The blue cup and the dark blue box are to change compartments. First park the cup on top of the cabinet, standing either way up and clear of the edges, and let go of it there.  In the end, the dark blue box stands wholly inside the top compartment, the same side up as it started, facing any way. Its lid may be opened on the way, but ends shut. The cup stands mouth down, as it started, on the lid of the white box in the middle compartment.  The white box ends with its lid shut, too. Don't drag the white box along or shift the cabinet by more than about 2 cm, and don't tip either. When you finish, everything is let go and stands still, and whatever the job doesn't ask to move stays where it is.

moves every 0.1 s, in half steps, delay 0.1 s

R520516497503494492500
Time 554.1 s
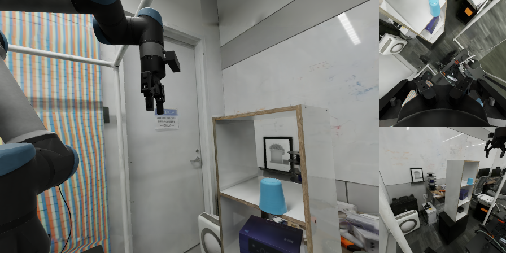C498 R476484369500600498489498401085

R541534493505490484500
R577564487508480471500
R605590483513472457500
R628610479516464447500
R640620476516460441500
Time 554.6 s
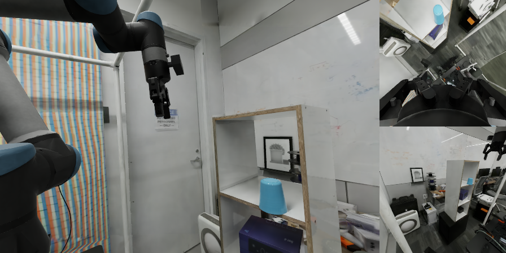C498 R486492368513599503498504400085

R646626474516458439500
R648628474517456437500
R648628474519456435500
R646628474519454435500
R646628474519454435500
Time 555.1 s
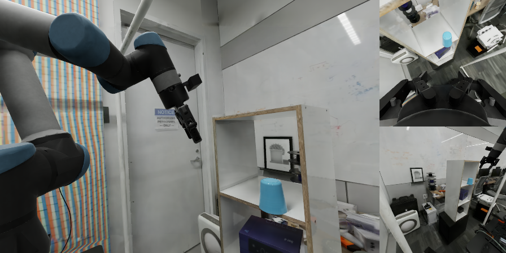C498 R510510365542589519523510403085

R644628474519454433500
R642628474519456435500
R640628476519456435500
R630620477516460439500
R620614478516462445500
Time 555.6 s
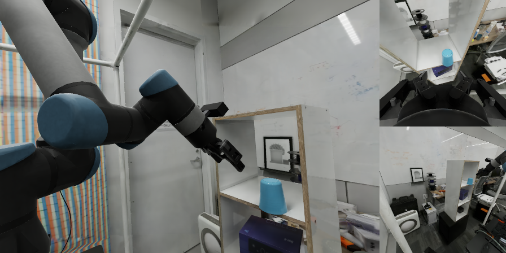C498 R533529361562568539548507412085

R597596483511470455500
R579578486511476463500
R553554490506484474500
R530536494505490484500
R516520497503494492500
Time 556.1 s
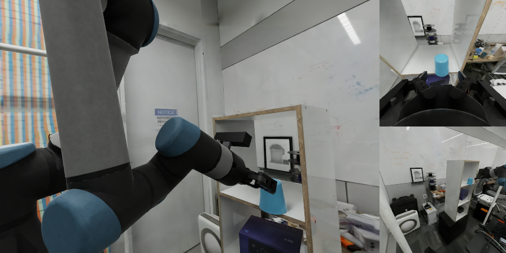C498 R546541359569552551560500420085

R506512498
R502506498
R500504500
hold
hold
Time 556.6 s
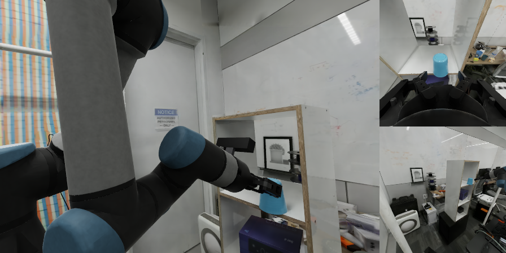C498 R547542359569550553561500421085

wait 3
R511506511
R522512524
R545524545
R562534563500498500500
R573538573
R577540578500496500500
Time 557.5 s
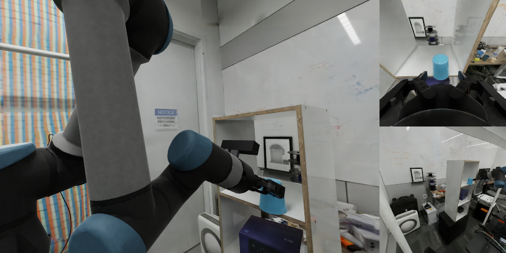C498 R553545364568550553561500421085

R571536571
R566532563
R547522545
R530516530
R517510517
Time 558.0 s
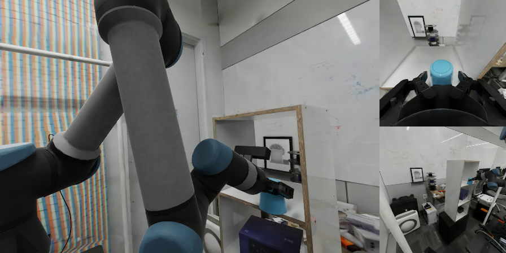C498 R562550372568550554562500422085

R507506511
R504504506
R502502504
hold
hold
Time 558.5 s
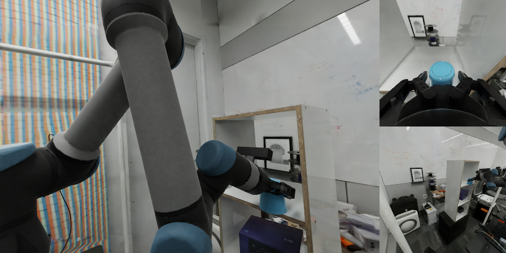C498 R563550374568550554562500422085

hold
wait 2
R498500500500500500460
R498500500500500500460
R498500500500500500460
hold
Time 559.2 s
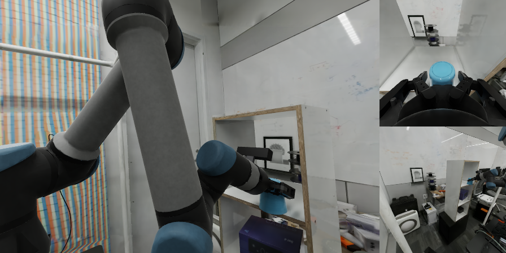C498 R563550374568550554562500422080

R500500500500500500460
R500500500500500500460
R500500500500500500460
R500500500500500500460
hold
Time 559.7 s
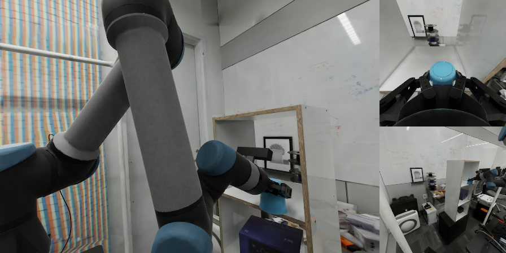C498 R563550374568550554562500422064

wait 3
R491482491
R481466485
R460430469
R443398456
R428368443
R416346436
R418330438
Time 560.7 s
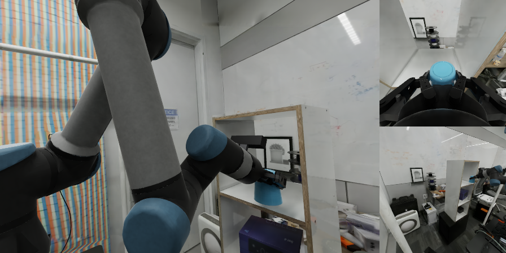C498 R556537368567551554562501422064

R422320442
R435312455
R446306464
R462298475
R473292486
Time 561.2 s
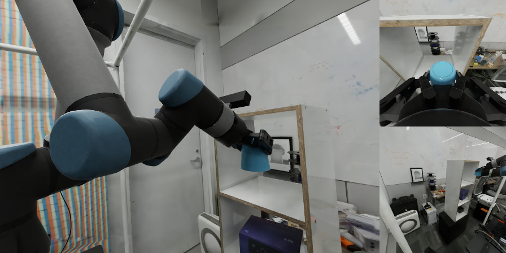C498 R547513361567551554562501422064

R482286493
R488282497
R505296508
R519312519
R549356542
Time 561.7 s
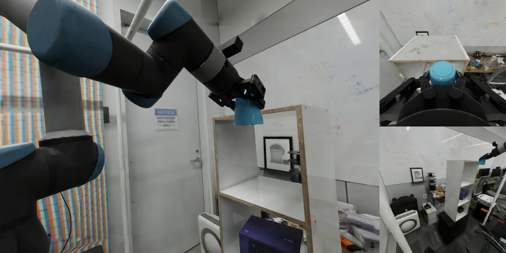C498 R545480360567551554562501422064

R576396564
R608442588
R633478606
R640500612
R640512612
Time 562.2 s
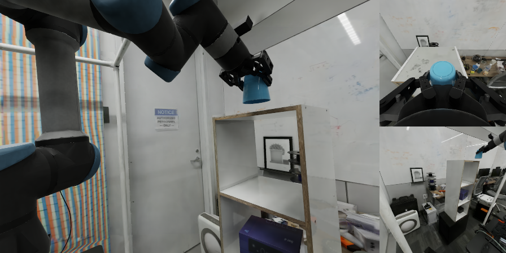C498 R559469371567551554562501422064

R619516597
R601514579
R568510555
R544504535
R525500520
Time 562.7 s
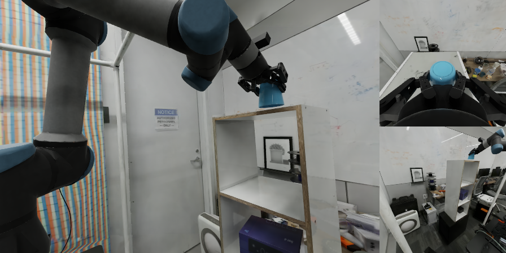C498 R573472383567551554562501422064

R513498509
R508496505
R504496502
R502496502
hold
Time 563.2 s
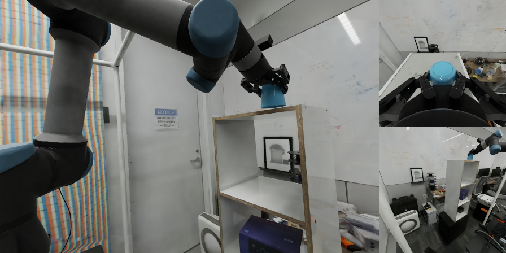C498 R575472385567550554562500422064

hold
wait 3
R500508500
R500516498
R500522498
R500530500
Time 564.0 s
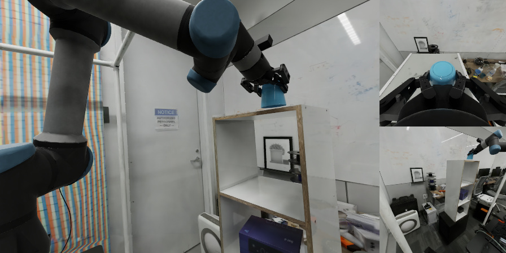C498 R576472385568550554562500422064

R498526500
R498522500
R498516500500500500521
R498510500500500502521
R498508500500500502521
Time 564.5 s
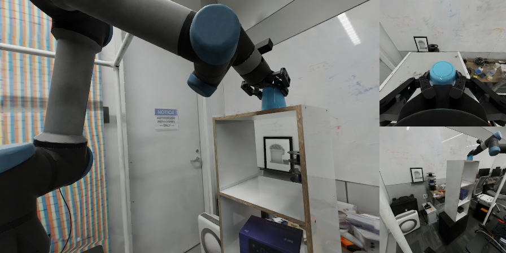C498 R576474385568550554562500422064

R498508500500500502521
R498506500500500502521
R498506500500500500506
R500504500
hold
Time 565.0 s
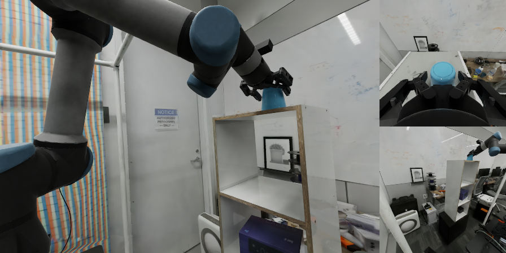C498 R575475385568550554562500422085

hold
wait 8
R477492482
R456488465
R418480434
R386474408
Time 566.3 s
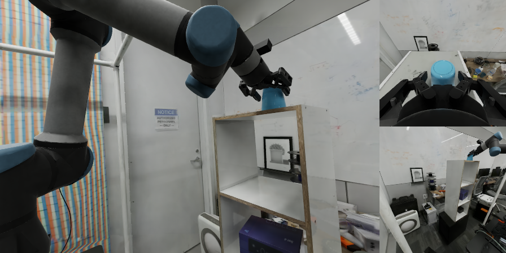C498 R573475383568550554562500422085

R363484392
R350494385
R359526398
R370556413500498500500
R398598443500494500492
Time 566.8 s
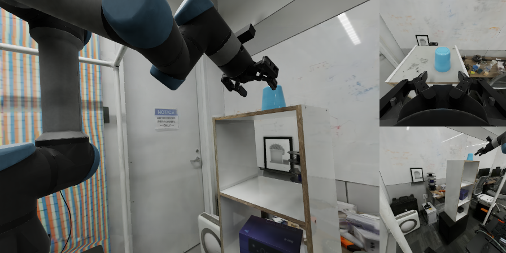C498 R553474367568550554562500422085

R422632468500492502492
R444664494500490502486
R459684509500490500486
R469698520500490500485
R474704524500490500489
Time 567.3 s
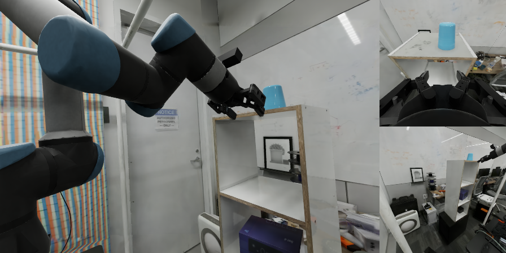C498 R543497364565551557566500425073

R476708528500490500487
R476708530500488502489
R476710532500488502487
R474710534500488502489
R474710534500488500486
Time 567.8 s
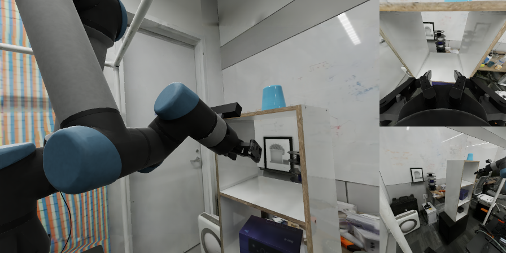C498 R541528368561551560570500429060

R474710534500488500489
R475712534500488500487
R475712534500488500489
R478712532500488500487
R478712532500488500489
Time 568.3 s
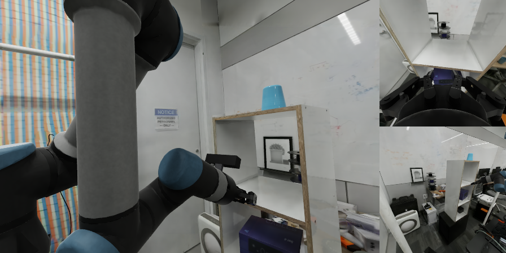C498 R537560373558551564574500433046

R478698530500488500488
R480686529500490500490
R482654525500492500492
R486626521500492500494
R489584515
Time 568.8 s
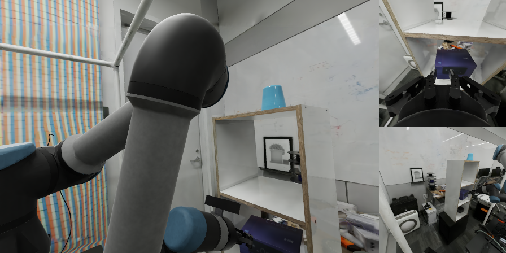C498 R535585376554552566577500437035

R493552510
R496530506
R498514504
R498506502
hold
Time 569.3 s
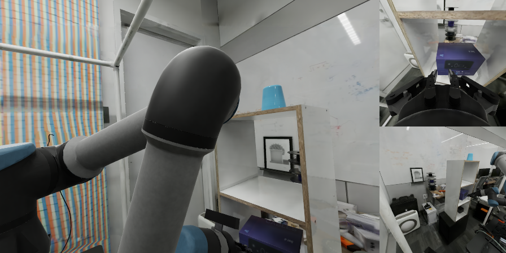C498 R534593378553552567579500438032

hold
hold
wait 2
R509508521
R517518543500502500500
R522524560
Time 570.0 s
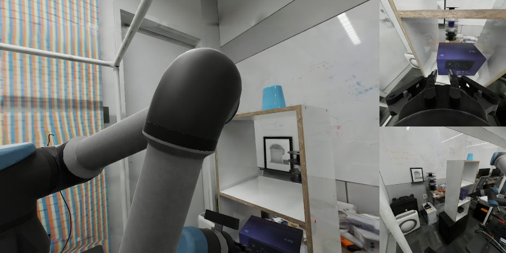C498 R534594379553551567579500438032

R527528572500504502500
R526520564
R526510554
R523496540
R520484529
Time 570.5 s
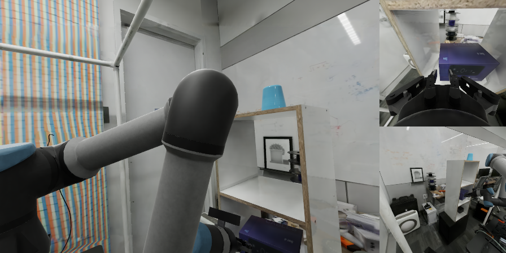C498 R538597388553552567578500437032

R517474521
R515464517
R517446517509502493500
R519430521517502485500
R522414524524502480500
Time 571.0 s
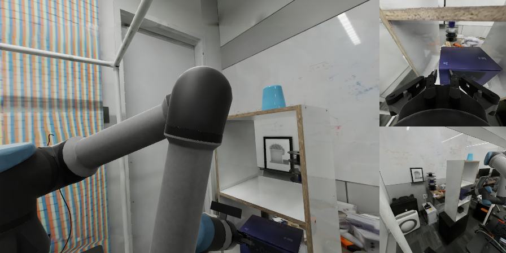C498 R540592391554550567578501437032

R524404526530500474500
R520416524526500478500
R515432517521500483500
R507464511509500493500
R500490506498500502500
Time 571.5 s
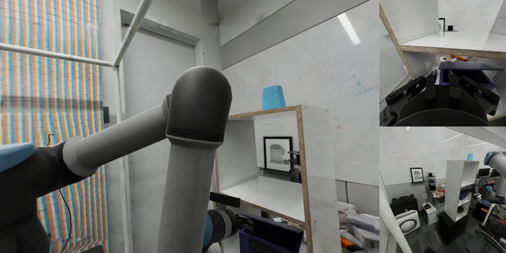C498 R543580395559535573578500437032

R494528502481500517500
R488556499466500528500
R488552499470500526500
R488540499477500518500
R492524499485500511500
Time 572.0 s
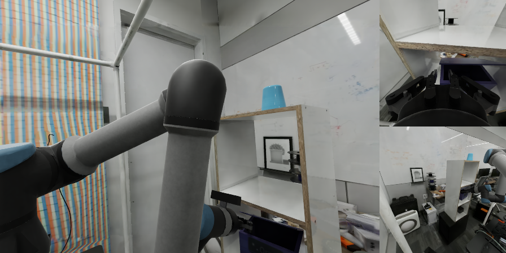C498 R542586395555548568578501437032

R496510500492500505500
hold
hold
hold
hold
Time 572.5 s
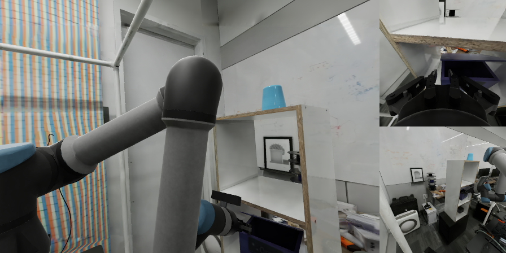C498 R541587395554552566578500437032

hold
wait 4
R507508509502502500500
R515516519502504500500
R522524528500506500500
R526530534500506500500
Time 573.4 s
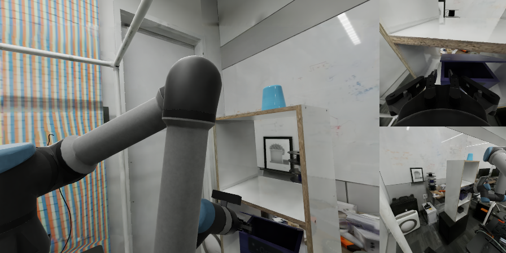C498 R542588396555552566577500436032

R526532534
R526534532
R526534532
R524534530
R518528523
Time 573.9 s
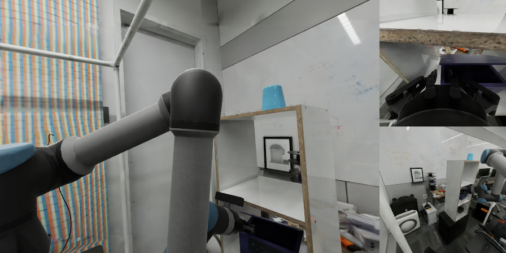C498 R546592401556551565576500435032

R513522515
R507516509
R502512504
R500510502
R500508500
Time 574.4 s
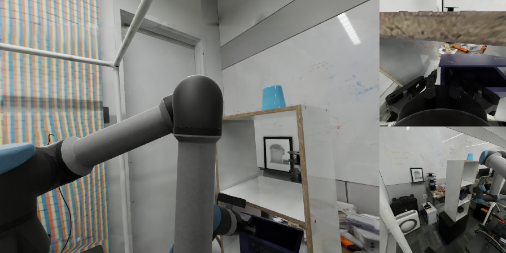C498 R548593403556551565576500435032

R500506500
R500504500
hold
hold
hold
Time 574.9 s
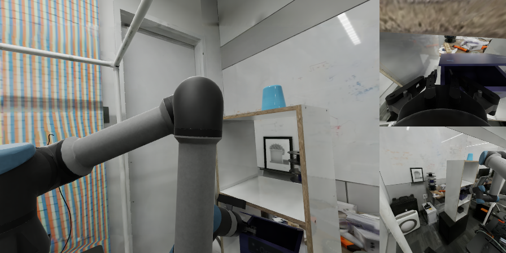C498 R548594403556552565576500435032

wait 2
R500498500500500500467
R500500500500500500467
R500500500500500500467
hold
R500498500500500500477
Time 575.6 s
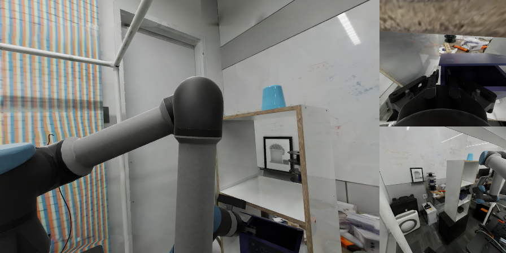C498 R548594403556552565576500435016

R500498500500500500491
R500498500500500500492
R500498500500500500492
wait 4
R491490491
R481480485
R451478456500506500492
R425478430500512498492
R400480407500516498492
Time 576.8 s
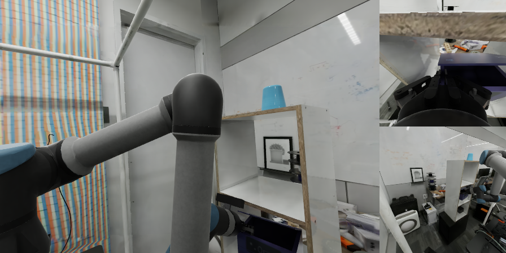C498 R544593400556552564575501434008

R384482389500520498492
R374486381500522500492
R368486376500524500492
R376468387500522500492
R387450398500520500492
